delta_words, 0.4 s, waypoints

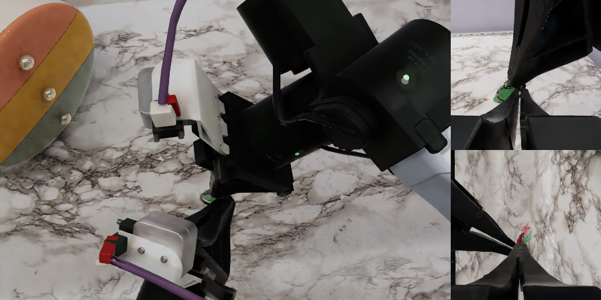R -19 490 167, -73 67 -14, -11 9 99, 2. L -14 514 150, 35 -2 94, 91 -23 -35, 4. Camera 754, -2 92 38, 100 2 0

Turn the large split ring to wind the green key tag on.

R up 1 tipaway 0 close 2 L left 5 down 3 near 5 tipaway 7 cw 17 tipleft 4 close 4
